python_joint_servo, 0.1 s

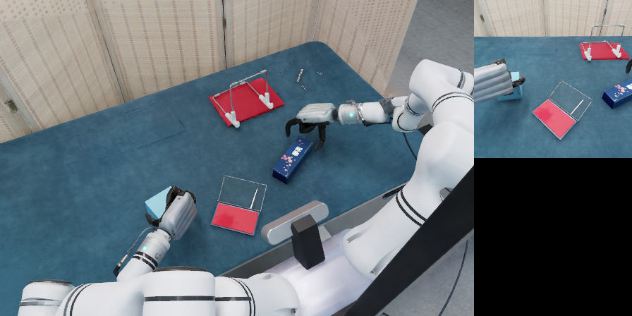R joints 43 -80 -12 -48 -103 55 46, 426 -294 55, -30 57 -77, 88 47 0, 89, tips -22 75 132, -35 154 137, -34 87 88, -48 86 75, -63 84 62. L joints -32 -92 1 -68 112 68 57, 388 162 89, 75 15 -65, 19 -98 -1, 105, tips 13 72 134, 26 168 135, 35 91 91, 42 91 65, 60 93 55. Camera -133 231 940, 53 -28 -80, -46 -89 1
right.servo_j([0.750, -1.396, -0.218, -0.843, -1.799, 0.952, 0.804])
right.gripper.move(0.089)
right.move_thumb(-0.022, 0.075, 0.132)
right.move_index(-0.035, 0.154, 0.137)
right.move_middle(-0.034, 0.087, 0.088)
right.move_ring(-0.048, 0.086, 0.075)
right.move_little(-0.063, 0.084, 0.062)
left.servo_j([-0.563, -1.614, 0.020, -1.183, 1.958, 1.195, 1.000])
left.gripper.move(0.105)
left.move_thumb(0.013, 0.072, 0.134)
left.move_index(0.026, 0.168, 0.135)
left.move_middle(0.035, 0.091, 0.091)
left.move_ring(0.042, 0.091, 0.065)
left.move_little(0.060, 0.093, 0.055)

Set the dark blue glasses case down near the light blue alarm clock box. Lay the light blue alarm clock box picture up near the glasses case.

right.servo_j([0.730, -1.466, -0.227, -0.742, -1.810, 0.970, 0.833])
right.gripper.move(0.088)
left.servo_j([-0.560, -1.686, 0.029, -1.058, 1.972, 1.224, 0.952])
